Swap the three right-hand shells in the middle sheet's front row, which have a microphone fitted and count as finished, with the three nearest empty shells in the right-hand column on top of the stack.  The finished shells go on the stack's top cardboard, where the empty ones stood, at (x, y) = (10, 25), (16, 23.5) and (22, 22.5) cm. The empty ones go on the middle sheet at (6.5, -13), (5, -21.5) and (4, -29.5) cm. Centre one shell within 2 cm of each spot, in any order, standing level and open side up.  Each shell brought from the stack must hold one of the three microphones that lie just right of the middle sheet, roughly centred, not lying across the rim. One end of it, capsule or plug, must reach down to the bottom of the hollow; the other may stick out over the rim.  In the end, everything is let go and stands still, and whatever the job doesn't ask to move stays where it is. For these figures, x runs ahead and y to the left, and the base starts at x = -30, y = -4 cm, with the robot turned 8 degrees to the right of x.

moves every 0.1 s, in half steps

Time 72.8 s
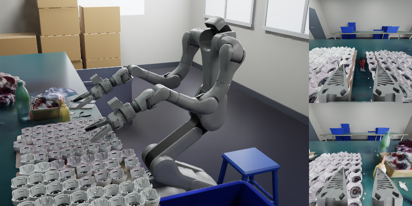C520 R381673723416546470466500594119e533649766 L421670612416543468465501594120e572649658 E500539

B505501500 E501497
B510502500
B515503500
B519504500
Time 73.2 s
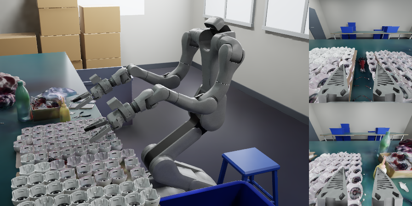C520 R380673723416546470466500594119e532649765 L420670612416543468465501594120e571649658 E500539

B521504500
B521505500
B521505500
B521506500
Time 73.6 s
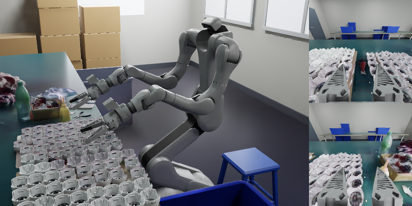C520 R375673720416546470466500594119e527649763 L416670609416543468465501594120e566649655 E500539

B521506500
B521506500
B522506500
B522506500
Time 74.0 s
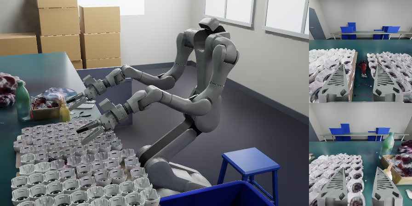C520 R371673718416546470466500594119e523649760 L411670606416543468465501594120e562649652 E500539

B522505500
B522505500
B522505500
B521506500
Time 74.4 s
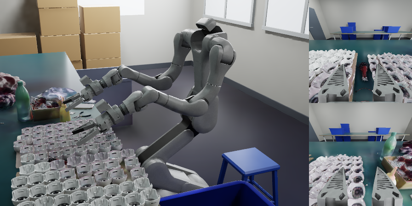C520 R366673715416546470466500594119e518649758 L407670604416543468465501594120e558649650 E500539

B521506500
B521506500
B521506500
B522506500
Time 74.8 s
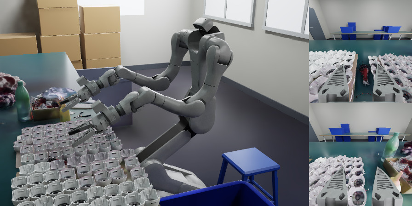C520 R362673712416546470466500594119e514649755 L403670601416543468465501594120e553649647 E500539

B522506500
B522506500
B522505500
B521505500
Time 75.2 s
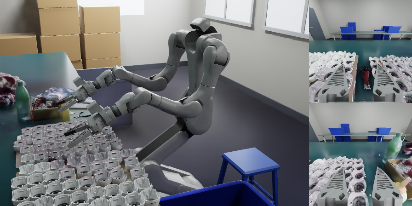C520 R358673710416546470466500594119e510649752 L398670599416543468465501594120e549649644 E500539

B521505500
B521506500
B521506500
B522506500
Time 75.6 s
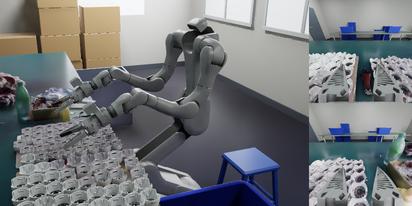C520 R354673707416546470466500594119e505649750 L394670596416543468465501594120e545649642 E500539

B522506500
B522506500
B522506500
B522505500
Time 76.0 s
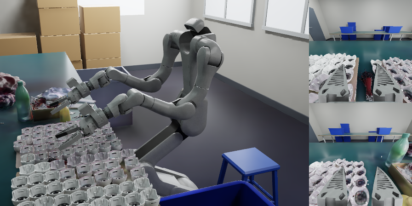C520 R349673704416546470466500594119e501649747 L390670593416544468465501594120e540649639 E500539

B521505500
B521505500
B521506500
B521506500
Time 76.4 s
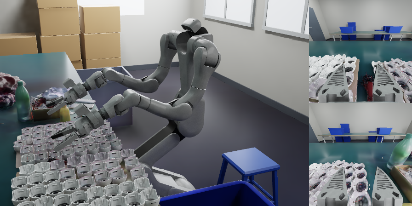C520 R345673702416546470466500594119e497649745 L385670591416544468465501594120e536649637 E500539

B517505500
B512504500
B507503500
hold
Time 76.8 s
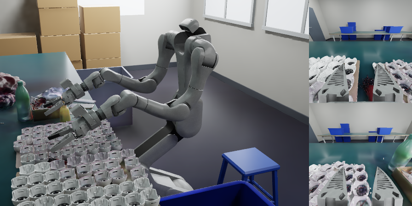C520 R342673700416546470466500594119e494649743 L383670589416544468465501594120e533649635 E500539

hold
hold
hold
R509498505501494498460 L514500503501502496460
R519498511501488496460 L525500507503502492460
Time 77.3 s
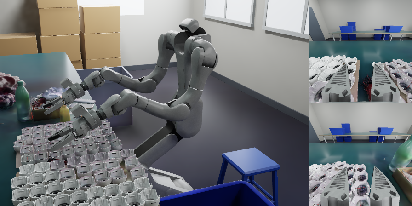C520 R343672700417546467463500593087e493649746 L384670589416545469465501594087e534649634 E500539

R538498529503478492460 L553498513505504487460
R556500539506468489460 L574498518507508481460
R571500558510460489460 L597498520510510474460
R579498563510454489482 L611502523508512479482
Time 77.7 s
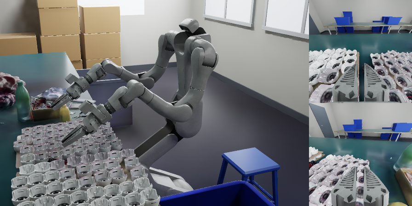C520 R356670706432552449440501580025e490650764 L399670594421557476471500596025e537648629 E500539

R548502549509474493500 L570494513504506482500
R545506551511474493500 L578508513505506470500e552398327
R575504544510458489500 L611506511507506458500e545366312
R579506569516454491500 L657508512508510448500e566316290
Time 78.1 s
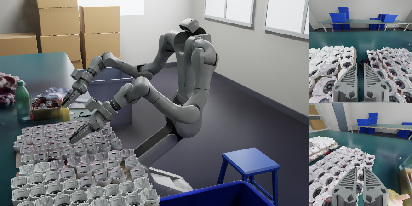C520 R370670714451560436421501562024e487644785 L405670599423562482477499597023e545643616 E500539

R579510569517452494500 L701512516510512438500e590238269
R579516569517452494500 L738516514511514429500e602188278
R580520567517452494500 L777530505510510421500e603168304
R581524564517452495500 L807546493511506412500e599166338
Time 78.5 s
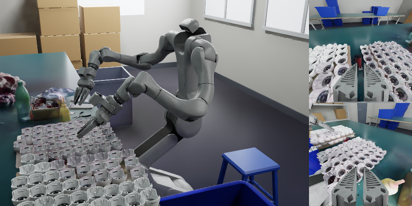C520 R387672726478568430405500531024e485633804 L414668610428569494491500600023e550624597 E500539

R579524563518452498500e495432566 L827554479508500407500e593182379
R582530562518452498500e496432558 L816556462507494411500e581222419
R575528568519452501500 L787546449503488420500e568274453
R572526560516454502500 L719526448500488441500e551336478
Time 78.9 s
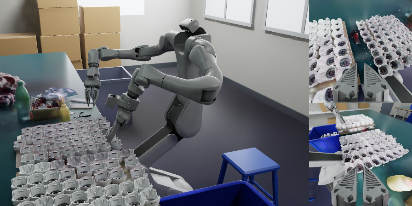C520 R404678736501575434400501500024e485623813 L445676614454589500497498600023e557594584 E500539

R569528557516456504500 L630500454498490465500e532398493
R553516553513462505500 L533482467496494492500
R537506545511470506500 L496486492
R517496530506480506500 L497496501
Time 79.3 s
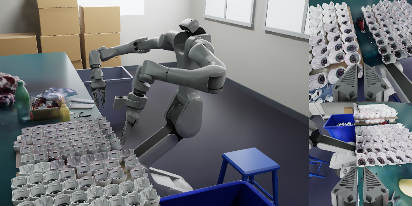C520 R418685746517582445404501471024e484610820 L462676608469595497492500600023e561581583 E500539

R513496517503486503500 L499498504
R506496506501492503500 L499498504
R495490502 L499500504e500488500
R496494499 Le500488500
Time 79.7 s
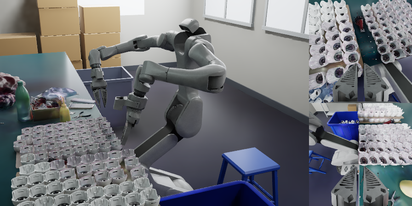C520 R419685748519583447406500467024e483607821 L462677609469595498492499600023e561581583 E500539

R499498497 L493492495
hold
L502504501
hold
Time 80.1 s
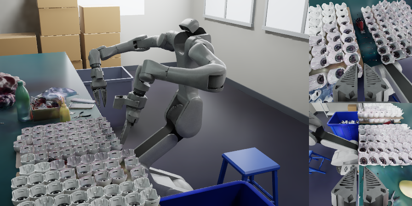C520 R419685748519583447406500466024e483607821 L462676608468595498492500600023e561580583 E500539

hold
hold
hold
hold
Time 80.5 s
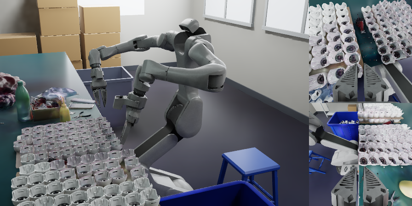C520 R419685748519583447406500466024e483607821 L462676608468595497492500600023e561580583 E500539

R504504489 L490504498499502504500
R510508478 L481508495499504508500
R522518457501498498500 L470514495500506513500
R533526440501496498500 L464520493499506515500
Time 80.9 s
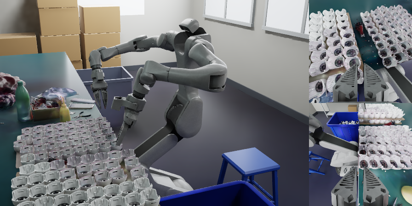C520 R421686741519582446406499465024e483609820 L456678607461592497495501600023e562580583 E500539

R534530436501494498500 L475520497500504511500
R533530440 L485516499502504507500
R523522455500496500500 L494526500
R515514471 L500538500
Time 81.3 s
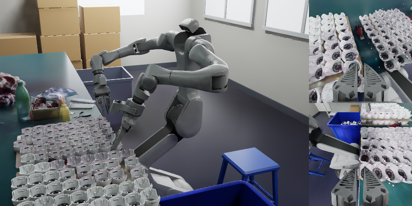C520 R427690731521582447407500463024e483612818 L453681606456590499497500600023e564581584 E500539

R506526489 L504546501
R503540499 L503550503e497540501
R502550501 L502540501e499542502
R502552501 L517546506
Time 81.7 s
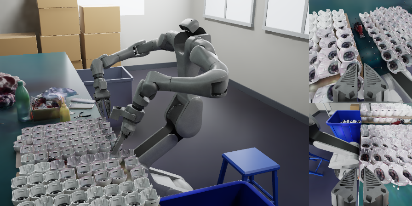C520 R427697729521582447407499462024e483616816 L452689606456590499497500600023e563586584 E500539

R502542501 L512526502
R501534503 L504508499
R501520503e496498499 L501504498
R501510503e496494501 L501502496e502514501
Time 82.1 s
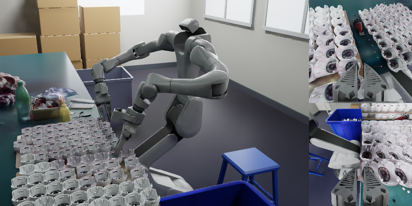C520 R429703729522582447407500462024e483618815 L452690607456590499498500600023e563588584 E500539

R491494501 L501502496e502514501
R494498500 L509512499
R496498501 L501502496
L498498495
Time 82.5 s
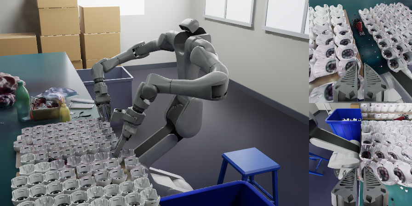C520 R428703729522582447407500462024e483617816 L453692607457590499497500600023e563589584 E500539

hold
hold
hold
hold
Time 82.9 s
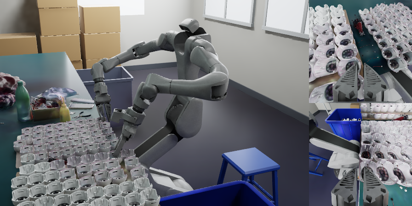C520 R428703729521582447407500462024e483617815 L453691607457590499497500600023e564590584 E500539

hold
R500500500500500500476 L500500500500498500478
R500500500500500500476 L500500500500498500478
R500500500500500500495 L499498504500500500494
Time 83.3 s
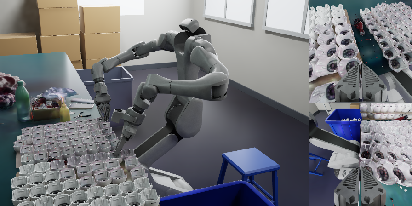C520 R428703729521582447407500462003e483617815 L453692606457590498497501600007e564590584 E500539

L499498504500500500494
L499500504500500500494
hold
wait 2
R502484501 L501486503
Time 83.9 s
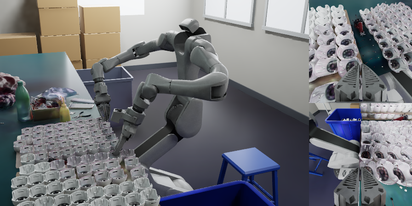C520 R428703729521582447407500462003e483617815 L453691606457590498497501600007e563590584 E500539

R501468503 L501470503
R502442505 L499446496
R502422507 L498428493
R485418531503506499497 L491418512e494488498
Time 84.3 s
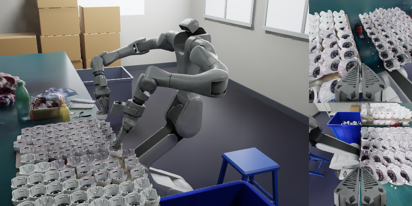C520 R427689730521582447407499463003e483611819 L454681608458591499496500600007e563586584 E500539

R469424555504512499497 L486414533e480494497
R447456587504520501497 L475450576499504502494
R433486608504526501497 L464482600499506504494
R429504619504528499497 L457496623501506504494
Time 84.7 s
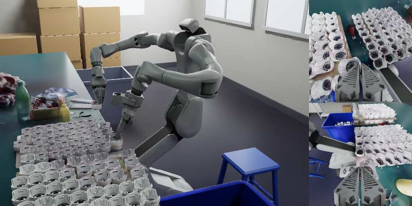C520 R416681747512583446403499477003e485602823 L453678624461592500499499600007e553585583 E500539

R430504617504528499497 L442478619499504508494
R442502600504524499497 L428472627498504512494e366402517
R457508584503520497497 L425474643496504511494e339386539
R471504557501514498497 L424478655496504511494e318382566
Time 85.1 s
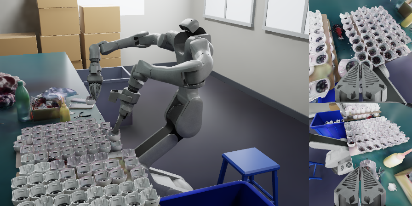C520 R404681766504584446400500493003e485602824 L448680646461592503501497600007e534575587 E500539

R478502537500508500497 L424480657494506511494e315388594
R492502516 L427482654494506511494e328406616
R499504504 L432484641496506511494
R504504501 L450502637498508506494
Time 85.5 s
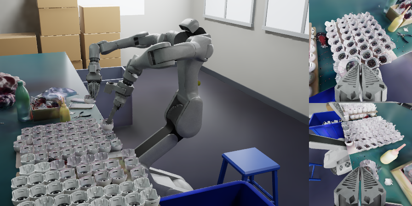C520 R402681769502584446400499495003e485602823 L436679676457590502504500600007e504561606 E500539

R504504501 L463514636499506502494e408484624
R504504501 L463516636500506500494e421490629
R504506501 L461512637499506502494
R503504503 L462512639
